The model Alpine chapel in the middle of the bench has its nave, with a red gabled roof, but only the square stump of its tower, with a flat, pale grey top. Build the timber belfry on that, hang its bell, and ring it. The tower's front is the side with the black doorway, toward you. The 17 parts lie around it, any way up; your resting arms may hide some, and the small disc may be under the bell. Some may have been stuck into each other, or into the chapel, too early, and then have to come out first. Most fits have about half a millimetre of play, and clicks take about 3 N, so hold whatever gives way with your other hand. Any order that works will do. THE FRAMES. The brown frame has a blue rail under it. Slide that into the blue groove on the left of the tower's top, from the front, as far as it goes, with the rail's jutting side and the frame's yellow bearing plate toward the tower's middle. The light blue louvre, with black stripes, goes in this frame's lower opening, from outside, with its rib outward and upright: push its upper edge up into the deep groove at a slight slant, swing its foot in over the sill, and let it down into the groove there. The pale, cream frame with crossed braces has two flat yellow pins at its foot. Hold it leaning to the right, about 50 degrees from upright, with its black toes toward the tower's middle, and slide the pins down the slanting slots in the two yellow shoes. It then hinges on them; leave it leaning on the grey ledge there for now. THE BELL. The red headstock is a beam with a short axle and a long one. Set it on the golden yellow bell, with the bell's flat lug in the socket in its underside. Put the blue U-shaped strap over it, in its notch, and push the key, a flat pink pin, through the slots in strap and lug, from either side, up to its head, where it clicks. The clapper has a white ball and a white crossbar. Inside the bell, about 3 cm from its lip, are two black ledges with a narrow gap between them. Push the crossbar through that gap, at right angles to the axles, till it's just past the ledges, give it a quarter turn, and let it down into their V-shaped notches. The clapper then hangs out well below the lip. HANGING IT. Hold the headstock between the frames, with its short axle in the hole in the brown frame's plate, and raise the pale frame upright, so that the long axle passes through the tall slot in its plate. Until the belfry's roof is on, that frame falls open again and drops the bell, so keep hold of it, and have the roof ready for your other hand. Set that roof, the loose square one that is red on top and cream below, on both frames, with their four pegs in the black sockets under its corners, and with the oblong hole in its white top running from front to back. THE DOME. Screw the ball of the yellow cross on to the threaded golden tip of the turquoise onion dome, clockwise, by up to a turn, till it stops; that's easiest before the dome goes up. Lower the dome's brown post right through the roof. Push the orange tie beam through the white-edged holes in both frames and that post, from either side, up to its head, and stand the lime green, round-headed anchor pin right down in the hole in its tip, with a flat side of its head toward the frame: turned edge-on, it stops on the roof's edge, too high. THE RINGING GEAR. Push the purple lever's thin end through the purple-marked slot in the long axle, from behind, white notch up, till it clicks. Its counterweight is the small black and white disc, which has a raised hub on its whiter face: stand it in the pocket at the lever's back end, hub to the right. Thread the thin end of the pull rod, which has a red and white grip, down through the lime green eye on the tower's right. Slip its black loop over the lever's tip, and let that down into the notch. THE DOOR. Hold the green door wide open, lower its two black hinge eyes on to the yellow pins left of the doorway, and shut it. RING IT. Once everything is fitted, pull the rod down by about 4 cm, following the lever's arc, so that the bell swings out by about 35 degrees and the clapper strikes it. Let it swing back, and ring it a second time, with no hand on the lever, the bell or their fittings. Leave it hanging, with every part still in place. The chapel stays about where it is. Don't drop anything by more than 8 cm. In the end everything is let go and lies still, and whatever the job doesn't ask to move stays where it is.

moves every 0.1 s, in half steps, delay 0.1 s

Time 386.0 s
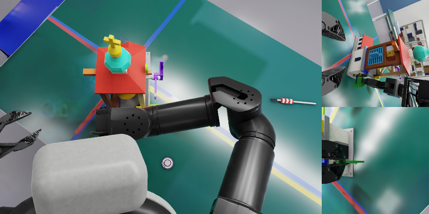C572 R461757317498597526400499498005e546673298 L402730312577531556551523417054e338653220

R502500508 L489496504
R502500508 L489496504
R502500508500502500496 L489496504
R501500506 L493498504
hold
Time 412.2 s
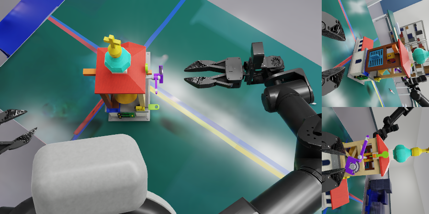C572 R520724345402518502504512599027e584670272 L400729313577531556551523417054e338653220

R556506472501500475500
R559506470501500473500
R558504474502500477500
R558506476502500477500
R560510474499500476500
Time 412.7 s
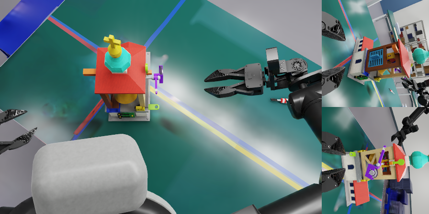C572 R536727336409541501506510599027e592660262 L400729313577531556551523417054e338653220

R558506476499502476500
R559508480501500475500
R562510481501500475500
R560512484502500477500
R561514488502500477500
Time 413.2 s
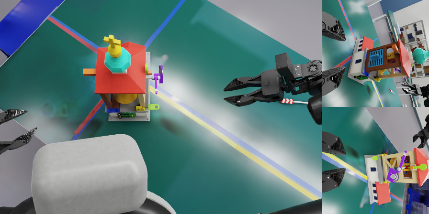C572 R550731331419558501508509599027e596655255 L400729313577531556551523417054e338653220

R565518491501500473500
R562518494499500476500
R559518498502500477500
R566524501501500475500
R564522503501502475500
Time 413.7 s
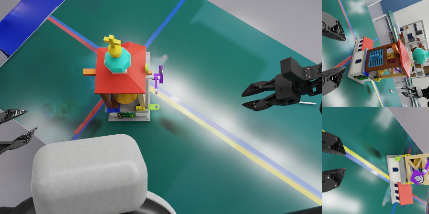C572 R566737329434575500509507599027e597653253 L400729313577531556551523417054e338653220

R563524510499502476500
R566526513501500475500
R562526512501500475500
R560526514501500475500
R561528520501500473500
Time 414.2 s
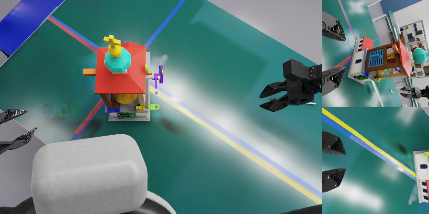C572 R584745331454589500510505599027e596653255 L400729313577531556551523417054e338653220

R557528521499502476500
R557528521499500476500
R562532522501500473500
R557530519501500475500
R557532517499500476500
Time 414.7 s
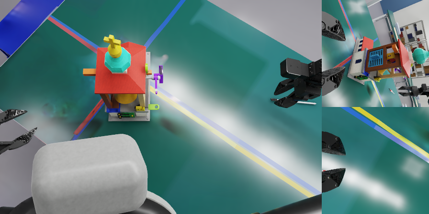C572 R599752336475597500510503599027e594654261 L400729313577531556551523417054e338653220

R559532519499500476500
R555530518500500478500
R533518510499502486500
R524520507500502490500
R524524509502500489500
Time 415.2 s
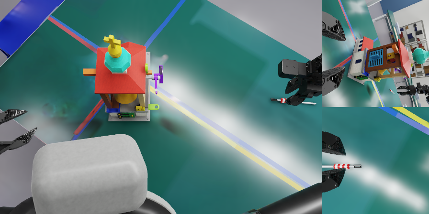C572 R609758339490599500511501599027e591655266 L400729313577531556551523417054e338653220

R524524507500500490500
R519520504498500490500
R515516505500500492500
R511512504
R513510504499500496500
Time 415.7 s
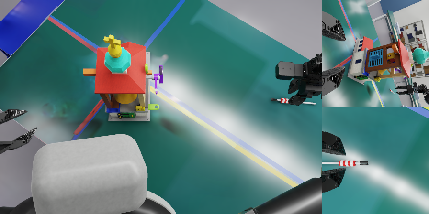C572 R613762340496600500511501599027e589657269 L400729313577531556551523417054e338653220

R511510504499500494500
R507510505
R507508505501500496500
R507508505
R504504501
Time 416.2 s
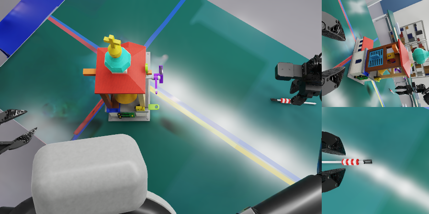C572 R615764341499600500511500599027e588659271 L400729313577531556551523417054e338653220

hold
hold
hold
R501522504
R499538504
R496538499
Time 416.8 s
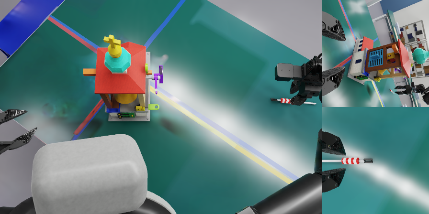C572 R615768341500600500511500599027e587661272 L400729313577531556551523417054e338653220

R500530498
R500526500
R500520500
R498516502
R498514502
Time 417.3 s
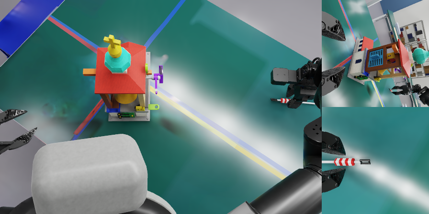C572 R615774341500600500511500599027e583666275 L400729313577531556551523417054e338653220

R498510502
R500506502
R498504502
R498504500
hold
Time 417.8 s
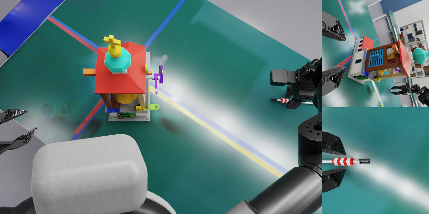C572 R615776341500600500511500599027e582668276 L400729313577531556551523417054e338653220

R499498504
R498494511
R498492511
R498492511
R499494506
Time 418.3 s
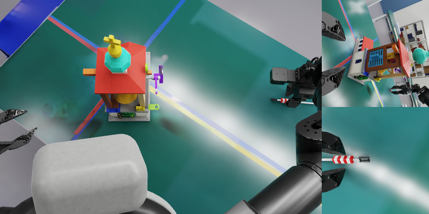C572 R615775342500600500511500599027e581668277 L400729313577531556551523417054e338653220

R499498504
hold
hold
hold
hold
